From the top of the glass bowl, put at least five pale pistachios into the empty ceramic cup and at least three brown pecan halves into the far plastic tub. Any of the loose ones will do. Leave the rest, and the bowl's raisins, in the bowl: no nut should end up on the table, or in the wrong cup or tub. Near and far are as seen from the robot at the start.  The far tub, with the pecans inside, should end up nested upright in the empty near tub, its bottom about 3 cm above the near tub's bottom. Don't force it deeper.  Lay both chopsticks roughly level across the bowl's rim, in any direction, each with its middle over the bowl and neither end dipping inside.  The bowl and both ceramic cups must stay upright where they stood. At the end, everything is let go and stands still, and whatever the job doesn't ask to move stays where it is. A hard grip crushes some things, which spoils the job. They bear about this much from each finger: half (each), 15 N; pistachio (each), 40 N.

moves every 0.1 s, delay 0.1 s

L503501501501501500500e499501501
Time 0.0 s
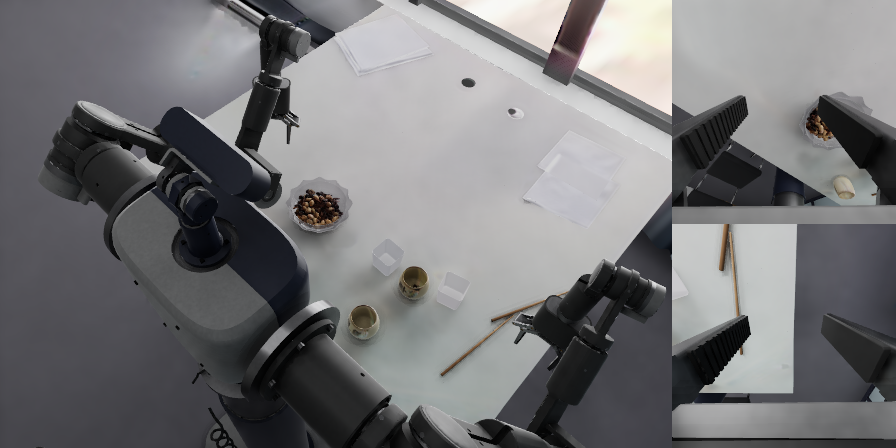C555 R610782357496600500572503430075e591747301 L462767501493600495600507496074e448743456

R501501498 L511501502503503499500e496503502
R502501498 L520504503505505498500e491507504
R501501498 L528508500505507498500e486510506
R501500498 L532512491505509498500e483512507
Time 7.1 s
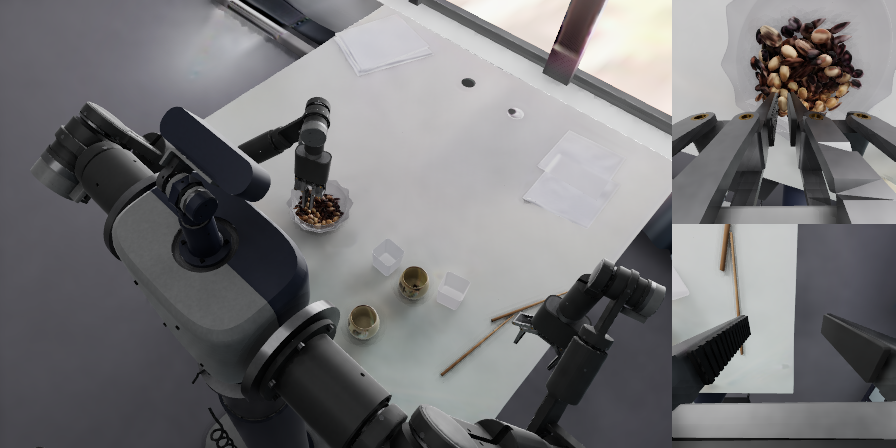C555 R610781357496600500572503430075e591747301 L486793468490599497593508465010e429756461

L504491494
L503497498
hold
hold
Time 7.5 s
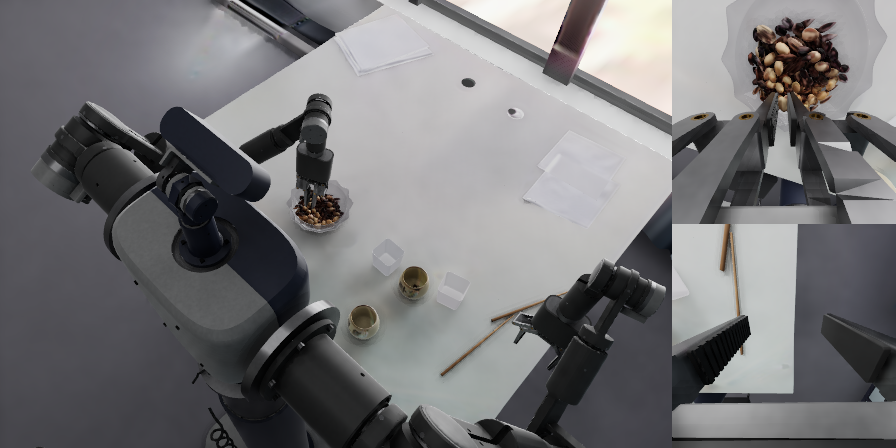C555 R610781357496600500572503430075e591747301 L487790466491600496593507465010e432755460

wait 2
L501500500e499500500
L503500497499504499500e500500499
L506501493499509498500e501500498
L510502488498512498500e503500497
L513502484497515497500e505499497
L516502481497519496500e505499496
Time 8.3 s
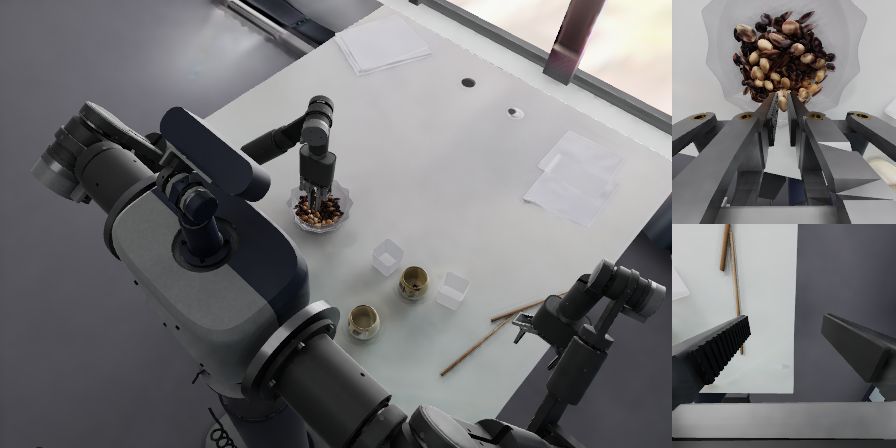C555 R610781357496600500572503430075e591747301 L490790463493600495588503452010e433754459

L517502478497522496500e507499495
L518501475496524496500e508498495
L520501472496526495500e509498495
L521501469496528494500e508498494
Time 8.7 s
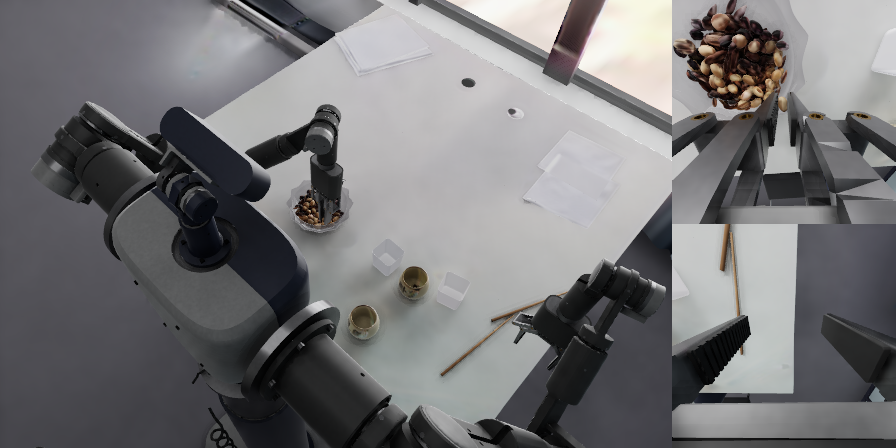C555 R610781357496600500572503430075e591747301 L498791452497600491565495424010e435754457

L520501466496529494500e509498493
L520500464496530493500e509498493
L519500462496531493500e509498493
L517499462496531493500e510497493
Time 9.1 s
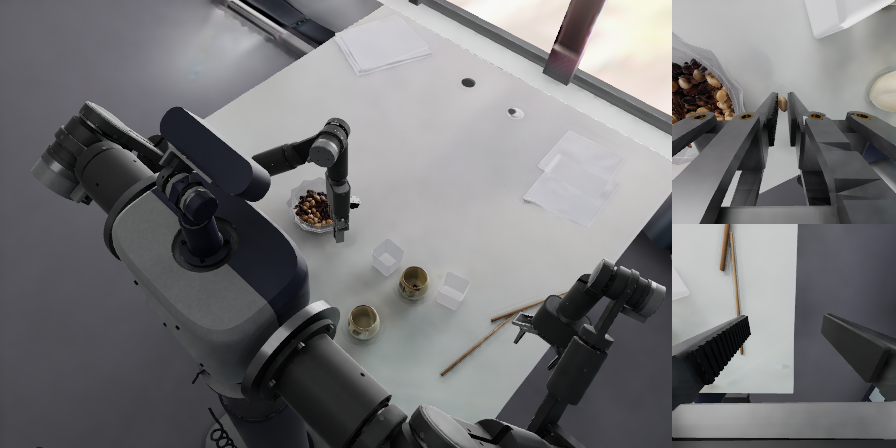C555 R610781357496600500572503430075e591747301 L507791437502599485523485404010e439753454

L517498461496531492500e509498492
L516498460497531491500e509498492
L514498459497531491500e509498492
L511497460496530492500e509497493
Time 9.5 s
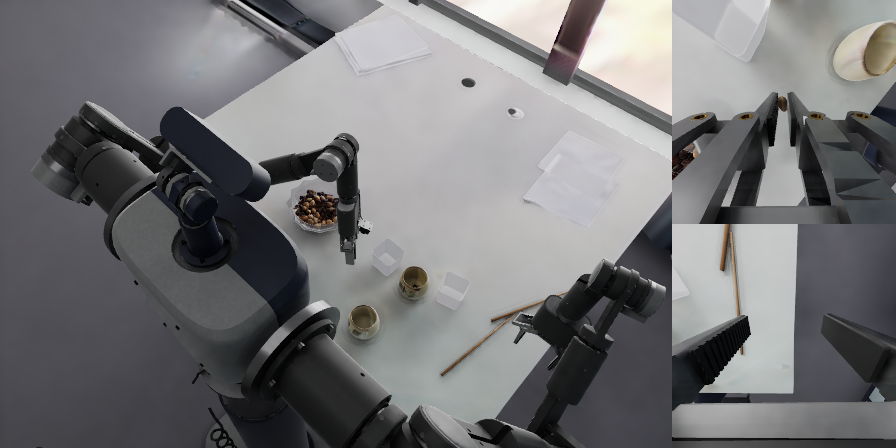C555 R610781357496600500572503430075e591747301 L514790420505597477472480406010e443752451

L510497462496528492500e508497493
L509497464497526491500e507498493
L507496465498524492500e507498493
L505496468498523492500e507497494
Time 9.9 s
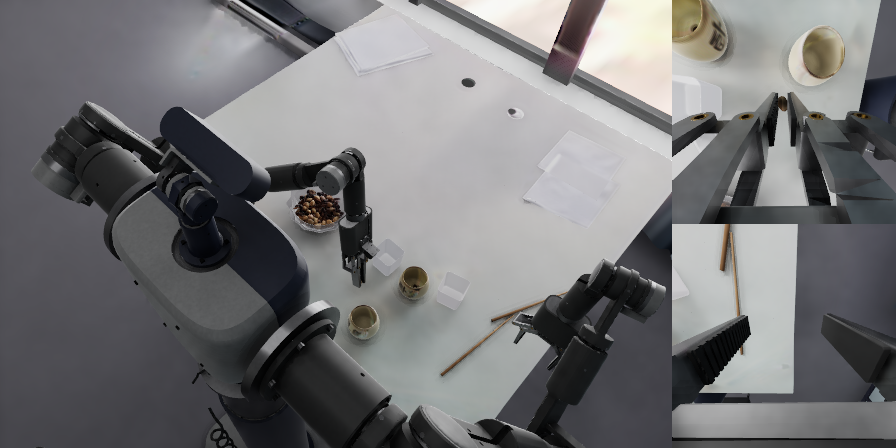C555 R610781357496600500572503430075e591747301 L518789402506595469430482431010e447751448

L504497471497521493500e505498495
L503497475498517494500e505498495
L502497479499514494500e504499495
L501498483499512495500e503499497
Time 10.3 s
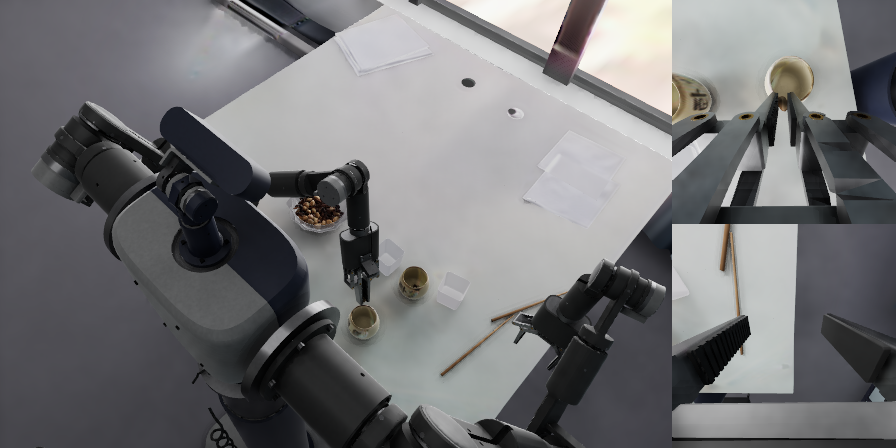C555 R610781357496600500572503430075e591747301 L519788392507593465412489454010e449750446

L501499487499508497500e503499498
L501499493499504499500e502499498
L500500498e501500499
hold
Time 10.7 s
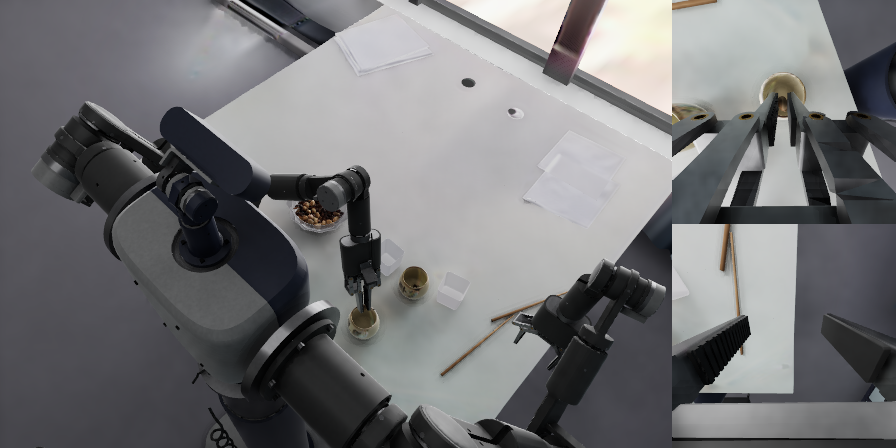C555 R610781357496600500572503430075e591747301 L520787388506593463408491462010e449750445

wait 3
L501512494e497504497
L503536486e491511491
L500541485e489513490
L497522492e494507495
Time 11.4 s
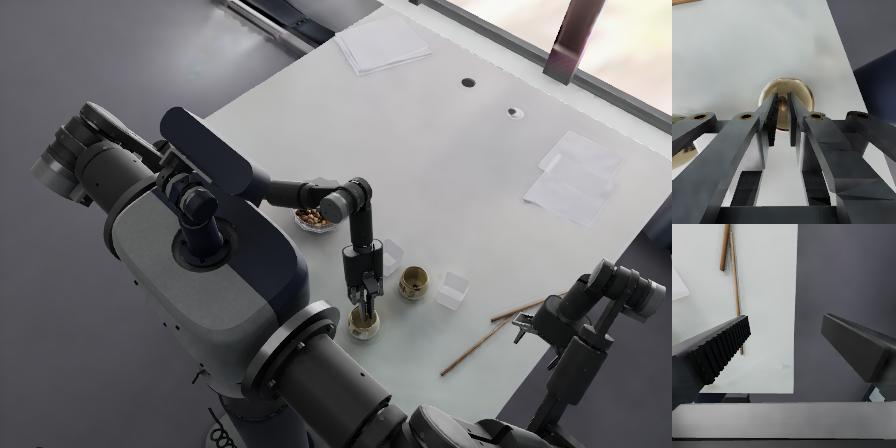C555 R610781357496600500572503430075e591747301 L521795384507592463408491462010e448752443

L498506498
hold
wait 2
L499500502500500500508
L499499504500500500508
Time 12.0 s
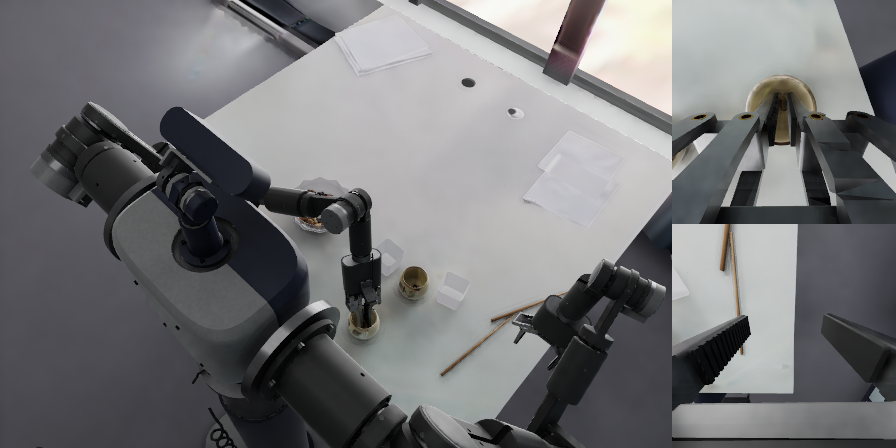C555 R610781357496600500572503430075e591747301 L520799383506592462408490462011e447754442

L499494505500500500507
L499490505
L499485506
L499481508e505496500
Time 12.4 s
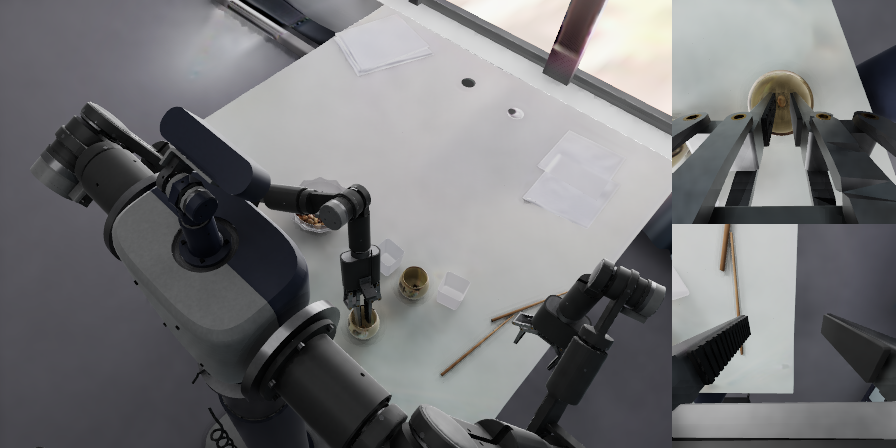C555 R610781357496600500572503430075e591747301 L519796385505593463408491463016e447753443

L500477510e507494502
L500473509
L500478511
L500483511
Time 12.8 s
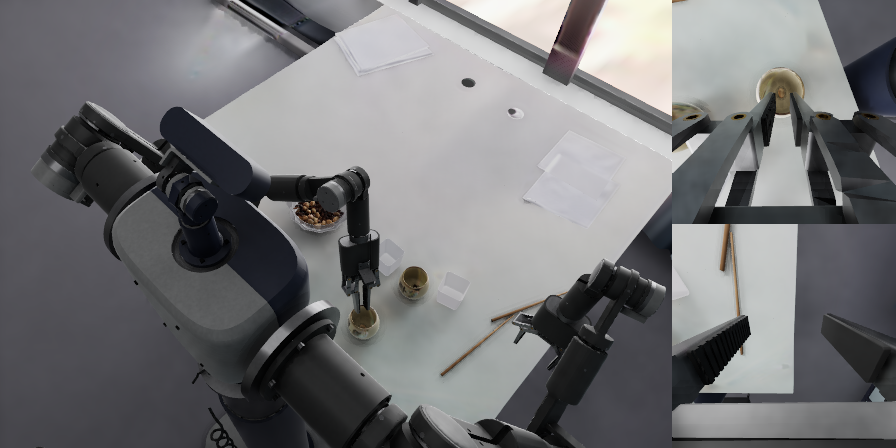C555 R610781357496600500572503430075e591747301 L518787390505593463408491463016e449750445

L500491507
L501498502e501496507
Le501497505
hold
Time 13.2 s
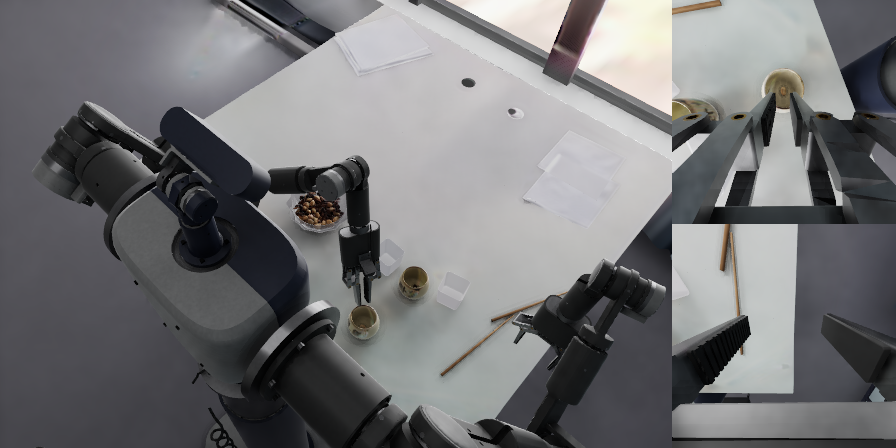C555 R610781357496600500572503430075e591747301 L519784391506592462408491462016e450749447

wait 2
L500500501e500500500
L500501504501502499500e500500501
L501502509502503498500e499500502
L502502514502504498500e498500503
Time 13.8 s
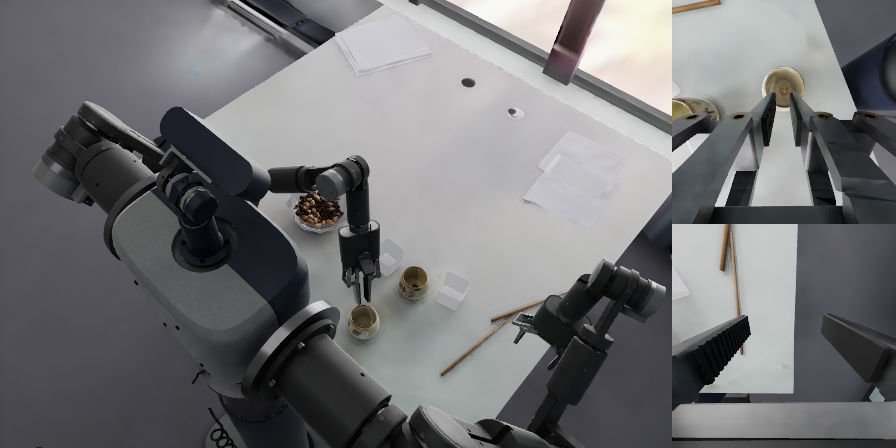C555 R610781357496600500572503430075e591747301 L519784393506593463407492465016e450749448

L502503518503506497500e498500504
L503504522504508496500e497501504
L502505525504509496500e496501505
L502504529504509496500e495501506
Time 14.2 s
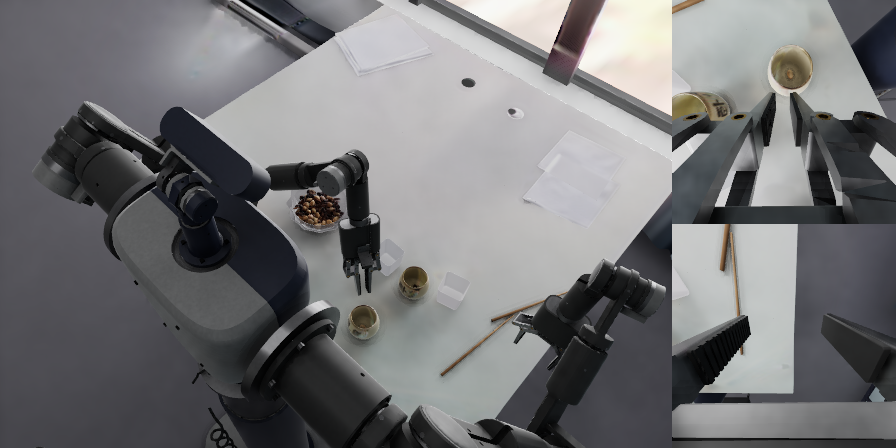C555 R610781357496600500572503430075e591747301 L520786401507594467403500477016e448749449

L501505532505510496500e495501506
L500505534505511496500e494501507
L499505537506512496500e494501507
L498505539506513496500e494501507
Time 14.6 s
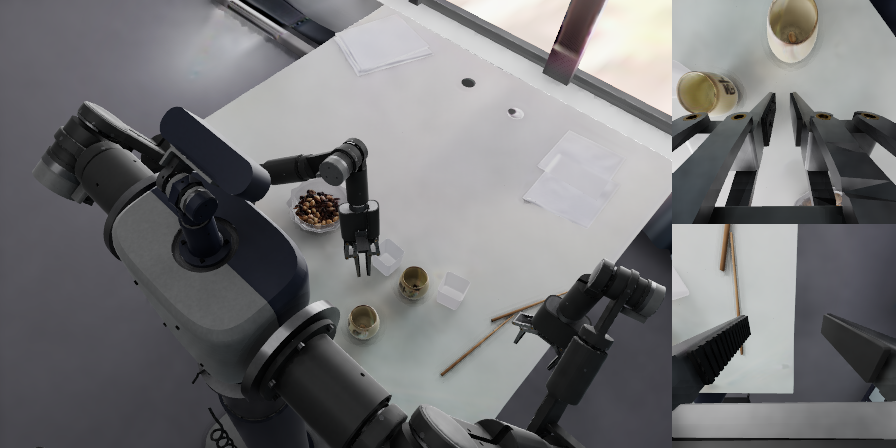C555 R610781357496600500572503430075e591747301 L520788416508596474400508496016e446749452

L497505539506514496500e493501508
L495505540507514497500e493501508
L493504542507514498500e493501508
L492504542506514498500e493501508
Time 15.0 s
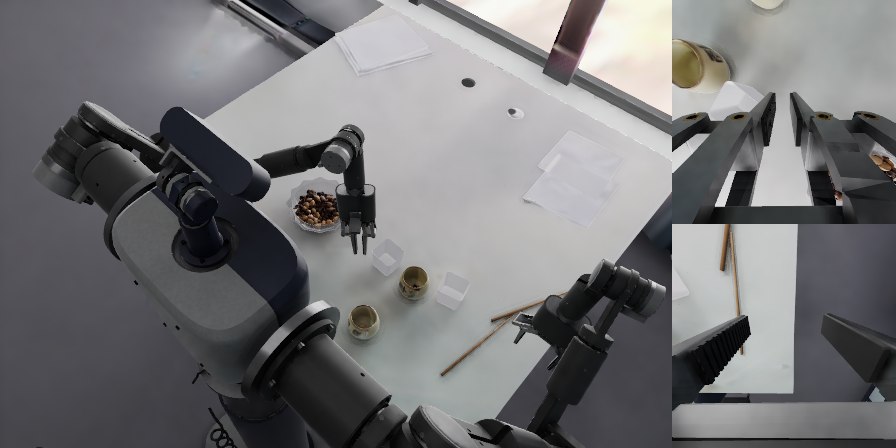C555 R610781357496600500572503430075e591747301 L518790433508598482403512520016e443750455

L491504541506514498500e492501508
L489503540506514499500e493501508
L487502539506514500500e493500508
L486502538506514500500e493500507
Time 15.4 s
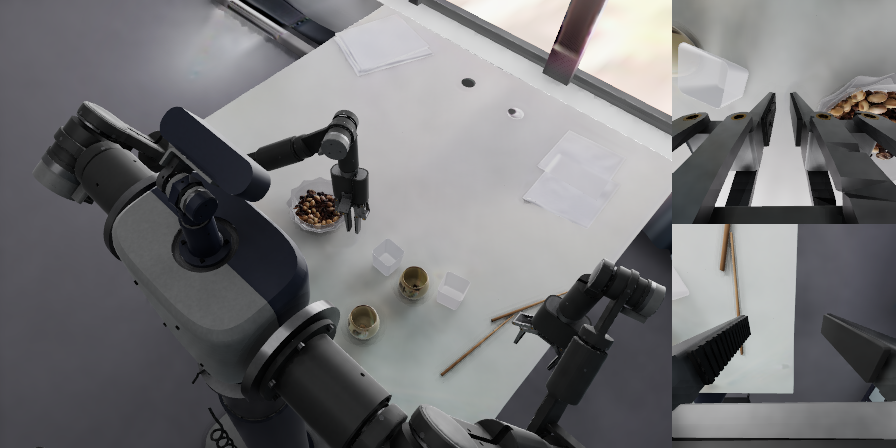C555 R610781357496600500572503430075e591747301 L513791451507599489411511544016e440750458

L486502537505514501500e493500507
L486501535504512502500e494499507
L485500532504512501500e494500506
L485500529504511501500e493501505
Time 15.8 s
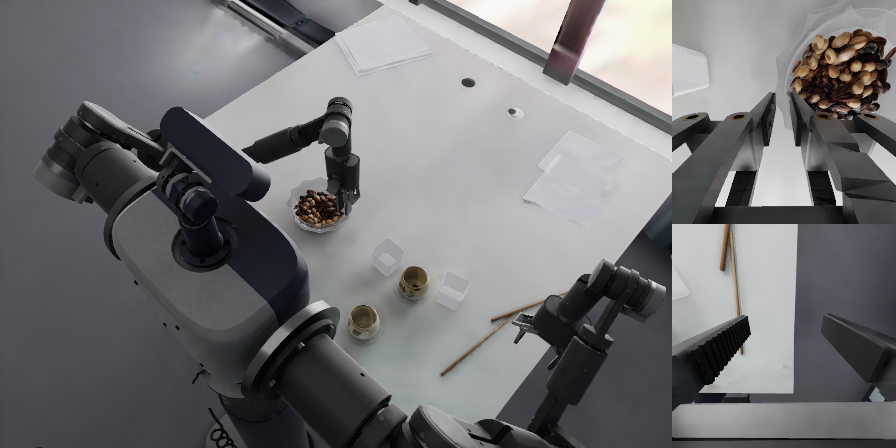C555 R610781357496600500572503430075e591747301 L507792466503600495422506563016e438750461

L486501526503510502500e494500505
L487500523503509502500e495500505
L488500520502508502500e495500504
L490500517502507501500e496500503
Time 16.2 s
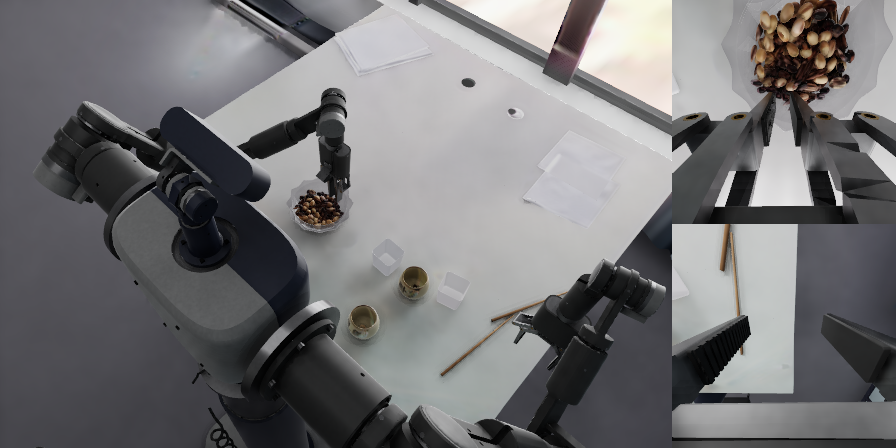C555 R610781357496600500572503430075e591747301 L502792476500600499433501574016e435750463

L492500513502505501500e497500502
L493500509501503501500e498500502
L496499506e499500501
L498500502e500500501
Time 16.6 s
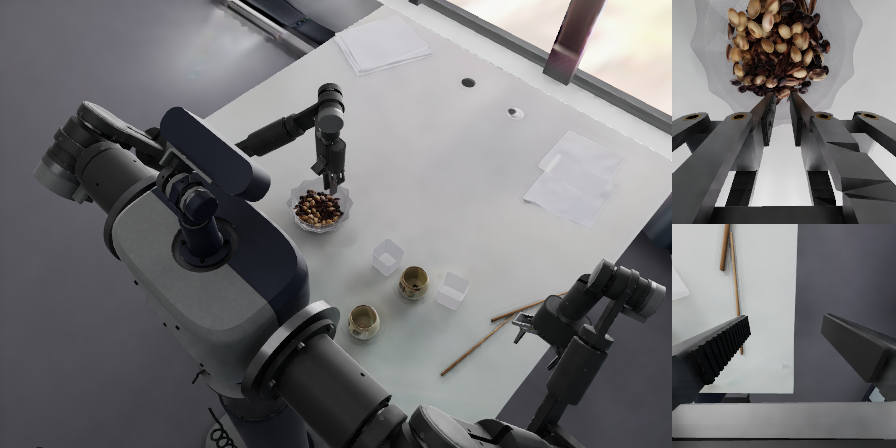C555 R610781357496600500572503430075e591747301 L499791480499600501437499577016e435750464

hold
hold
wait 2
L502507500e498500501
L503520498e493503502
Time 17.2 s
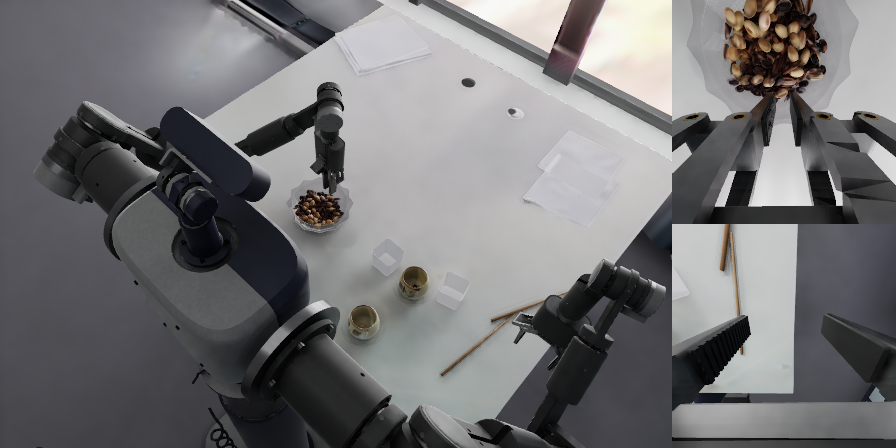C555 R610781357496600500572503430075e591747301 L500792481500600501436499577016e434750464

L502522498e491504502
L498512499e496502501
L498503500
hold
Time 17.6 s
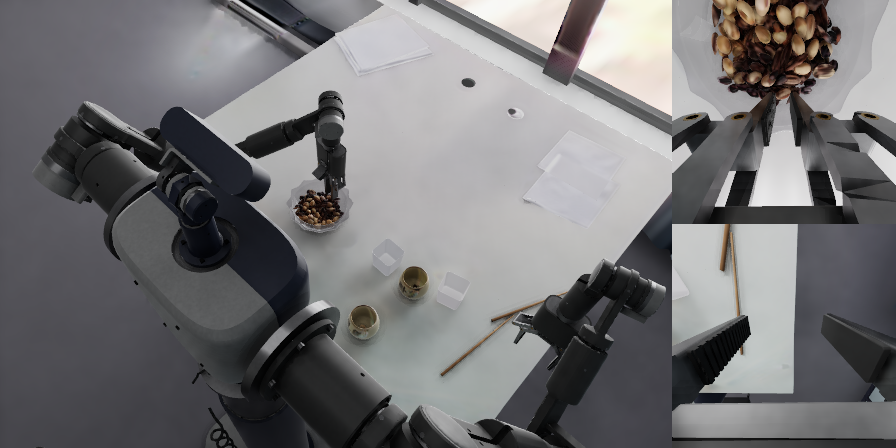C555 R610781357496600500572503430075e591747301 L500797481500600501436499577016e432751465

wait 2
L500501500499500500508
L500502500499500500508
L499502500499500501506
hold
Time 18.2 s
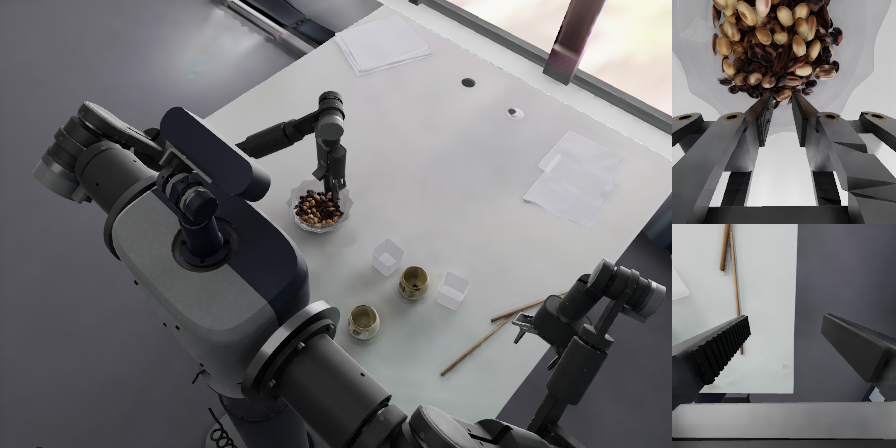C555 R610781357496600500572503430075e591747301 L500798480499600500436499577023e432751465

L500501501
L500502500
L500503500
L500503500
